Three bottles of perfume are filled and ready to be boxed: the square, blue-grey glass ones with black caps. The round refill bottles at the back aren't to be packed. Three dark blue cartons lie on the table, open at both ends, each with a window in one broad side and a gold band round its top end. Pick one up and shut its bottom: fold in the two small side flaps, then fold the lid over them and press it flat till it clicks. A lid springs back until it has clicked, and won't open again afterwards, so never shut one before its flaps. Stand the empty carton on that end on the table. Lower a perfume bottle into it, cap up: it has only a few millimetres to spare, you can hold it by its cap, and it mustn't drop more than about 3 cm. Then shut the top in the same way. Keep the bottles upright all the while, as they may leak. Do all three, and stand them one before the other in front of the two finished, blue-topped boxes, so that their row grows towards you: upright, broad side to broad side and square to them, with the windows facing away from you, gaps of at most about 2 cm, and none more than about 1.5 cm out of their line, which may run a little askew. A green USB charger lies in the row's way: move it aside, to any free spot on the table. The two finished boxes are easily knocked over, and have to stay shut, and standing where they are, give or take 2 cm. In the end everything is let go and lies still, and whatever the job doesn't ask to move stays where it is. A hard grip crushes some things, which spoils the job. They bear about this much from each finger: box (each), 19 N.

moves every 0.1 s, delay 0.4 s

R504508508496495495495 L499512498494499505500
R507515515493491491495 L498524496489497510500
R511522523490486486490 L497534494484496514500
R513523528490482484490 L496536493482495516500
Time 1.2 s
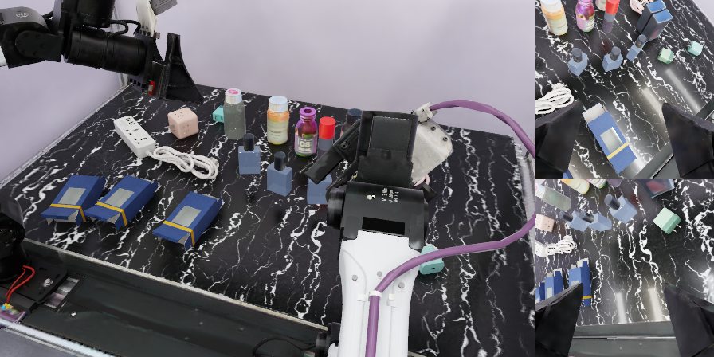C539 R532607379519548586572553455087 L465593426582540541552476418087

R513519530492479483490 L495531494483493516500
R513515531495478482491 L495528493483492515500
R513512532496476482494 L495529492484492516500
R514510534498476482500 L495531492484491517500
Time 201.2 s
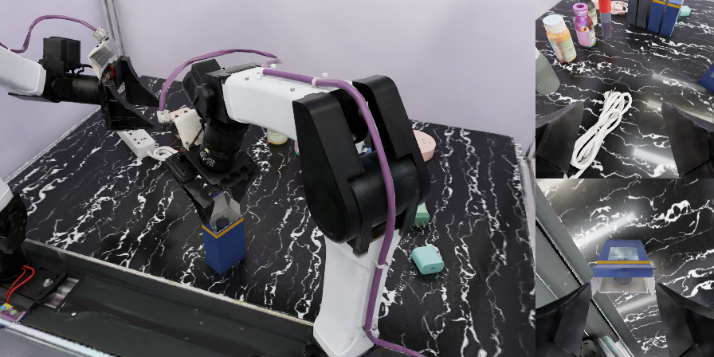C539 R481628396472591532569496573067 L441621457600509497497496400086

R499511502500501501490
R500514500500501501490
R500515499499501500490
R502514497499501500490
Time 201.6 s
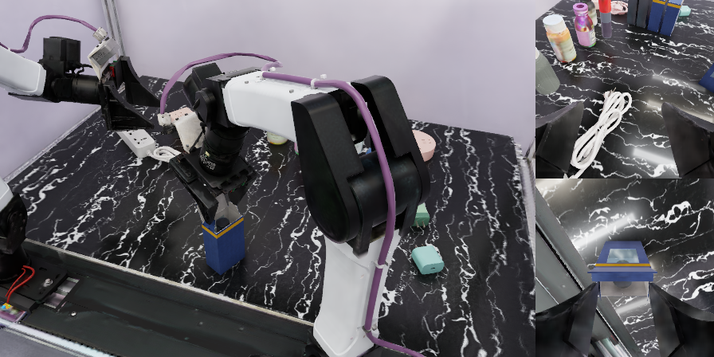C539 R481630397471590532569496572051 L441621457600509497497496400086

R503511496499501500490
R504511495498501500492
R504510494497501499500
R506497488494501498500
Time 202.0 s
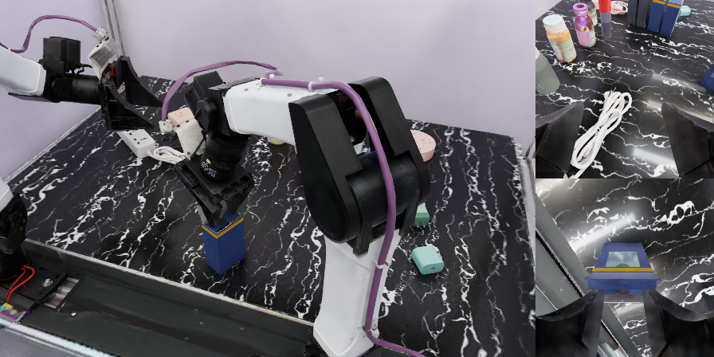C539 R481633397471590533569496572037 L441621457600509497497496400086

R509483484491501496500
R505468489493501498500
R499453498497501500500
R497463503
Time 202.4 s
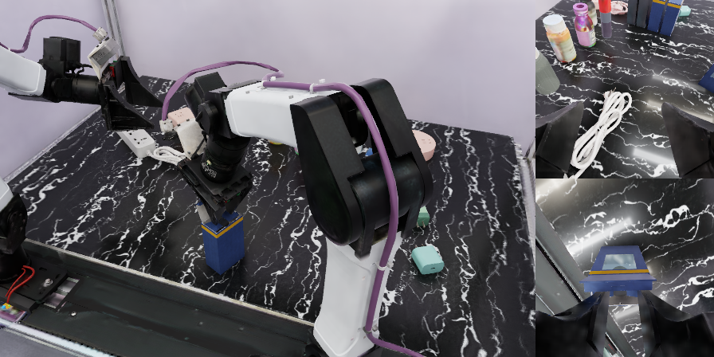C539 R481633398471589535569494572030 L441621457600509497497496400086

R499480499
R503497493496501499500
R503502493495501499500
R501501496497501500500
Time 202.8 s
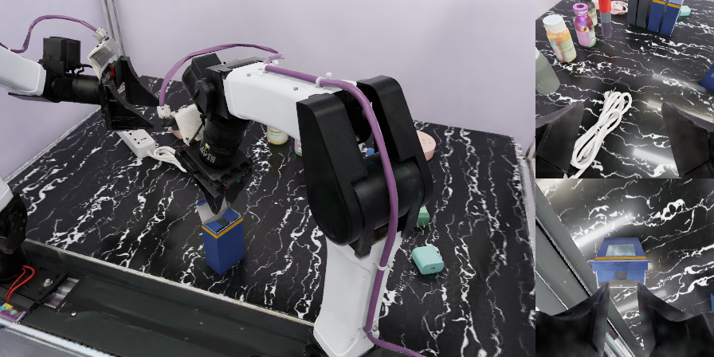C539 R481622398471589535569494572030 L441621457600509497497496400086

R501500497497501500500
R500500498
hold
R498498500
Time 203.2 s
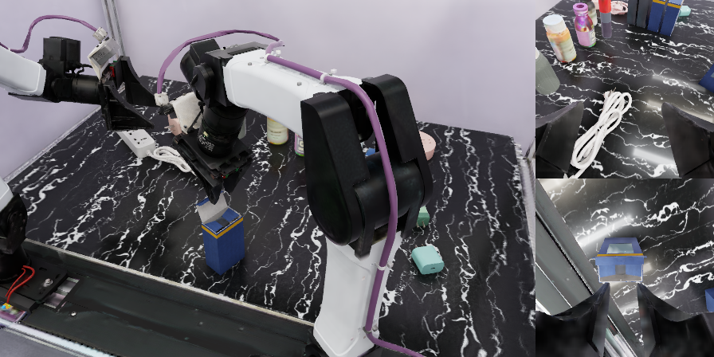C539 R482621397472590534569495572030 L441621457600509497497496400086

R498496501
R498496502
R499497502
hold
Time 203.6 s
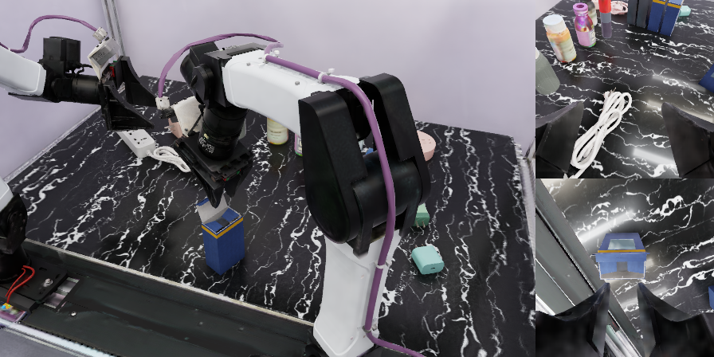C539 R482622396473591531570496572030 L441621457600509497497496400086

hold
hold
R489499510
R478498520
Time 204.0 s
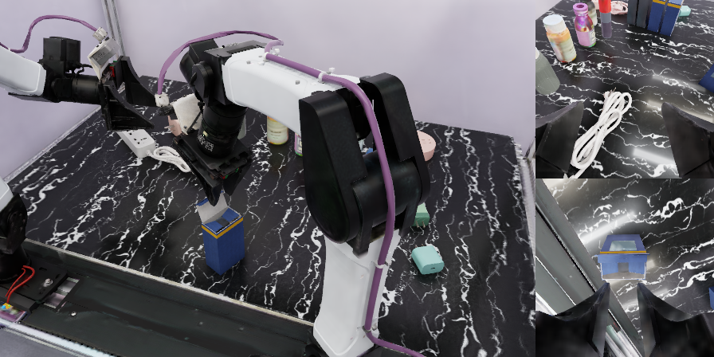C539 R481621396472591531570497572030 L441621457600509497497496400086

R477499522
R474502523502499501500
R474503523504499502500
R475499523505499503500
R481507518507499505500
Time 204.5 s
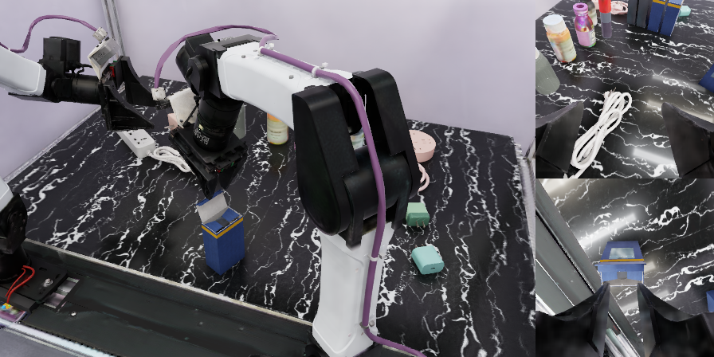C539 R477620402471590532570497572030 L441621457600509497497496400086

R488516510507499505500
R497515501509499508500
R503509494511499511500
R505490493517499516500
